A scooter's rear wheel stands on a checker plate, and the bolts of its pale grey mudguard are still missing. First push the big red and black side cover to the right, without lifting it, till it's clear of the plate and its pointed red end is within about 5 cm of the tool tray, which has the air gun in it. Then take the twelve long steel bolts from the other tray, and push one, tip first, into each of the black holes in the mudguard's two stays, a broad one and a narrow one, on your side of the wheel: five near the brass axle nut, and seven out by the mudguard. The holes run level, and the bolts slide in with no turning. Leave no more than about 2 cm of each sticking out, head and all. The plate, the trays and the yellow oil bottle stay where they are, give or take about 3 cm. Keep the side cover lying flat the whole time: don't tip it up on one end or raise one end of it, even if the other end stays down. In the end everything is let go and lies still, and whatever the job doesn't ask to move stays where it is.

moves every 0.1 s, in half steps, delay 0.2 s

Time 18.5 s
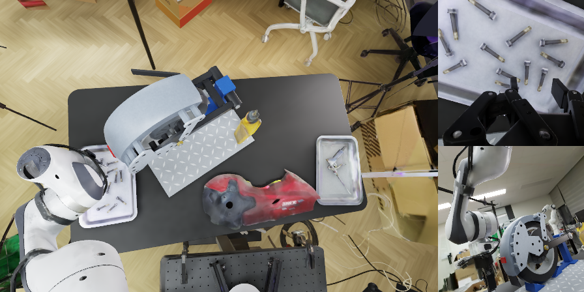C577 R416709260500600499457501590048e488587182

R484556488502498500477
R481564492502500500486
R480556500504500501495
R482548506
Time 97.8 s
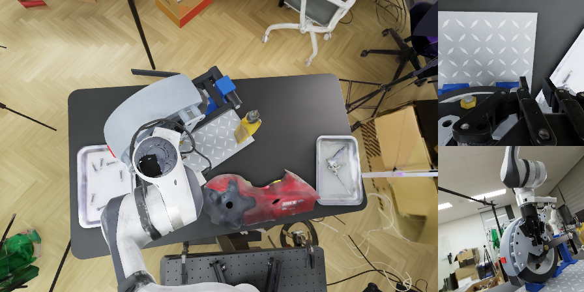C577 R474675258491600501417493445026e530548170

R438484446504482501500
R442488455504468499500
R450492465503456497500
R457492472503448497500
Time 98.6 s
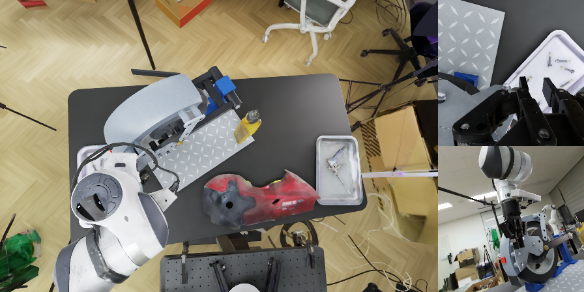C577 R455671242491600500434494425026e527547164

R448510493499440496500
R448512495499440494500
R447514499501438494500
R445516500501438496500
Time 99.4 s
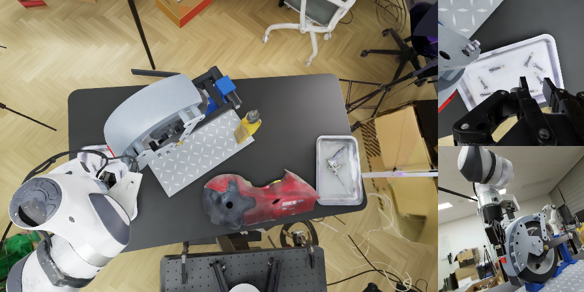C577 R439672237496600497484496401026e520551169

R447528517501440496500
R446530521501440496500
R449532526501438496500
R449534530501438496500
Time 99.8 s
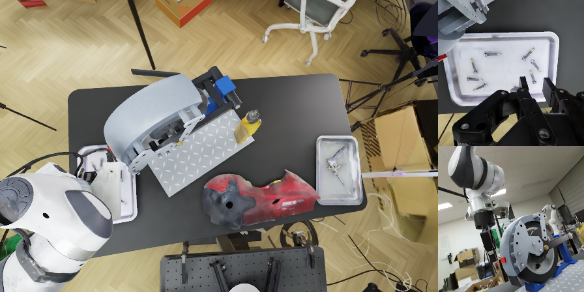C577 R431675238498600497512497401026e514555173

R452536534501440496500
R453538537500440498500
R455540537500440498523
R459540540502440498523
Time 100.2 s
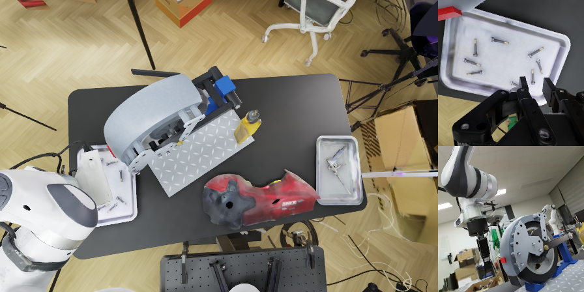C577 R425678240501600498536498407026e510560177

R460540542502440498521
R464540543502438498512
R465542546500438498500
R467542546500440500500
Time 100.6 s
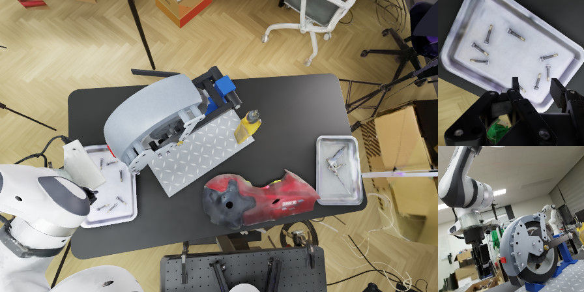C577 R419684245503600500563499422047e505568183

R469542549500440500500
R472542551500440500500
R474542552500440500500
R476542552500440502500
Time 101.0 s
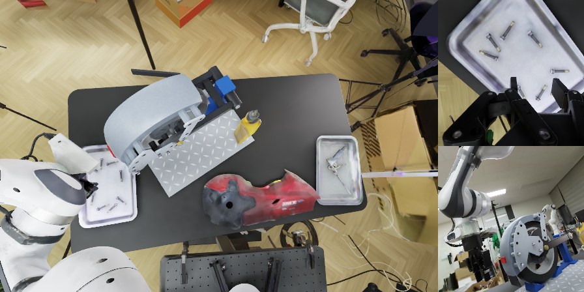C577 R415690251504600503582499443049e501575187

R476544552500440502500
R478544553500440502500
R477544557499444504500
R478544555499450504500
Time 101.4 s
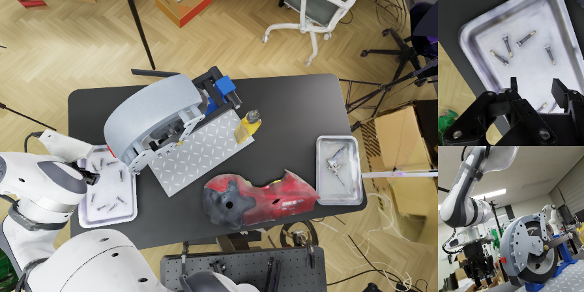C577 R413695256504600505594498465049e499582191

R481538549499458504500
R483536541499470504500
R485532532499480504500
R486528526497486503500
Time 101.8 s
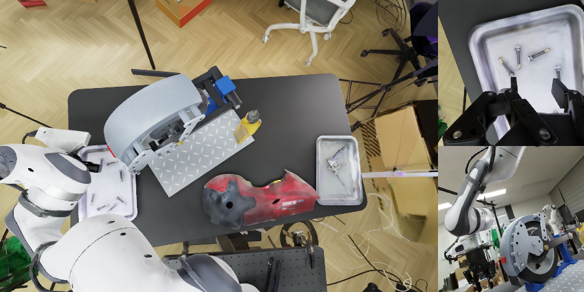C577 R411702264502600506599498490049e497590195

R489524522497488503500
R491520521497490503500
R494520519498490502500
R494520517498492502500
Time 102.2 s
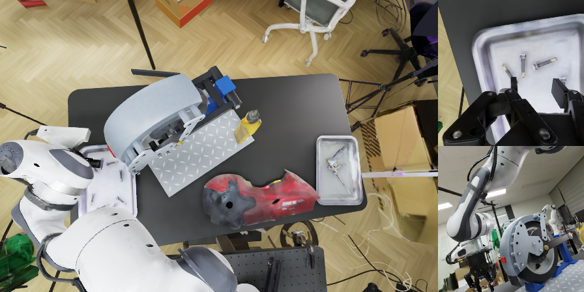C577 R410706266501600507600499494049e496595196

R495518515498492502500
R495512513498492502500
R496508509498492502500
R496504507498492502500
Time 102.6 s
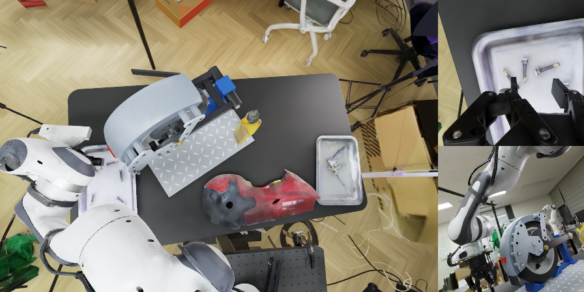C577 R409708268501600507600499495049e496598197

R497502505500494502500
R497502505500494502500
R497502503498494502500
R497502503498494502500
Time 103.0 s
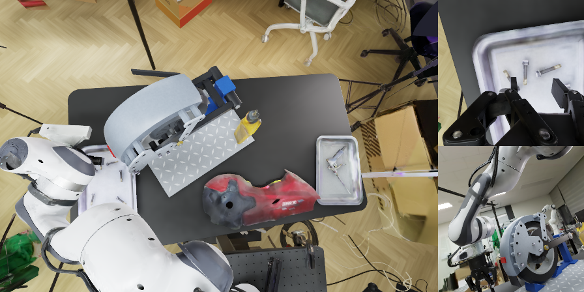C577 R409709269501600507600499496049e495600197

R499502504
R501502504
hold
hold
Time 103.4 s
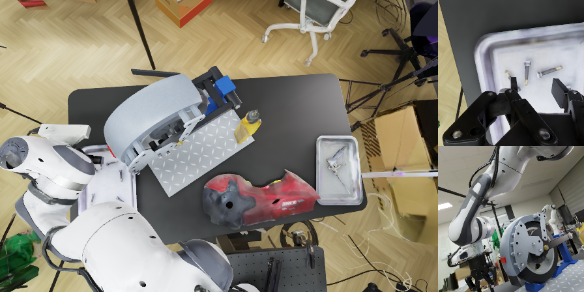C577 R408709269501600506600500498049e496600198

hold
hold
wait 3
R500518508500500500480
R501536516500500500480
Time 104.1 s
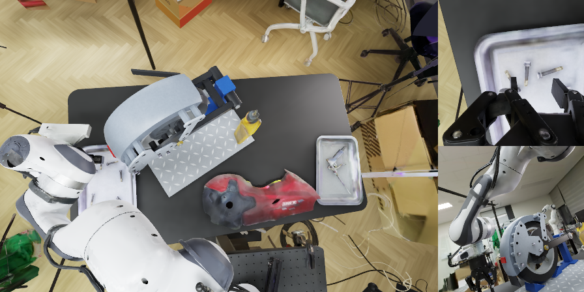C577 R408709269500600505600500498049e496601198

R502554521502500500482
R501560523502500500492
R499556522
R495546523
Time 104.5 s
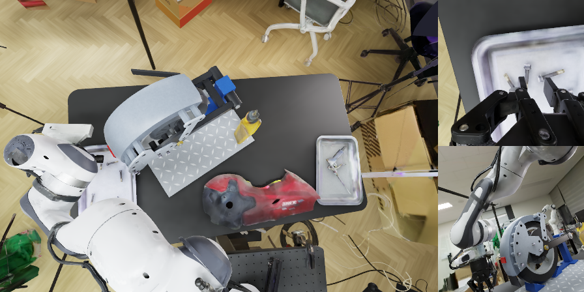C577 R409712270501600505600500498029e495603199

R493538521
R492530519
R492524517
R491516514
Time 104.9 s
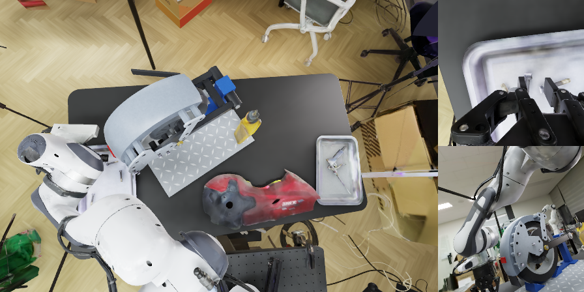C577 R410720271501600504600499498029e495610200

R492516510
R492518508
R492516507
R492514508
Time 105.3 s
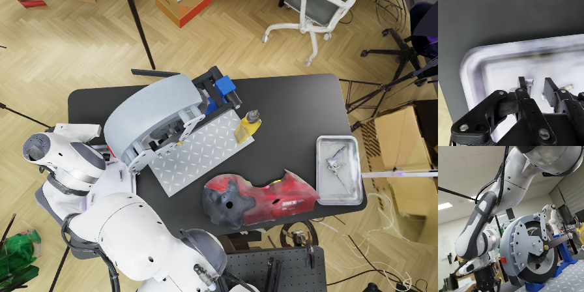C577 R410723272501600504600500498029e494614200

R492512508
R492508508
R492506508
R492504507
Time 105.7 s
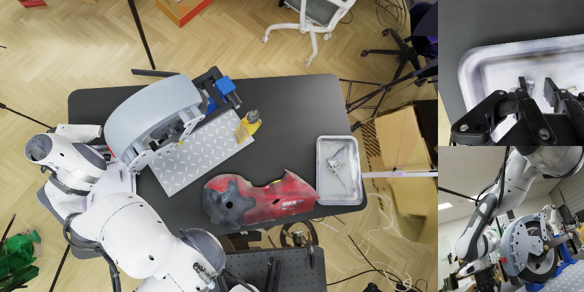C577 R410725272501600504600499498029e494615200

R494504507
R494502507
R495502505
R497502503
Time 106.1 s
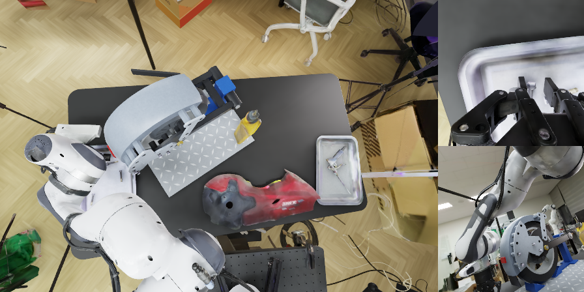C577 R409725273501600505600499498029e494616200

hold
hold
hold
hold
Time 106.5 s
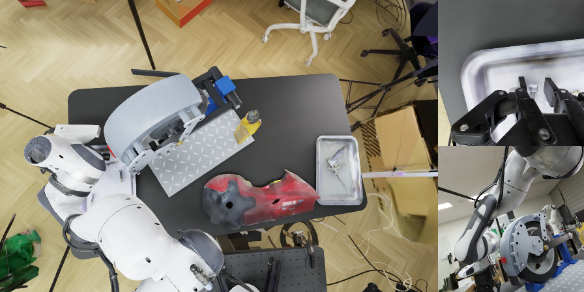C577 R409725273501600507600500499029e493616199

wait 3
R498500498498502502471
R498500498498502502471
R500500498498500502473
R500500500500500500482
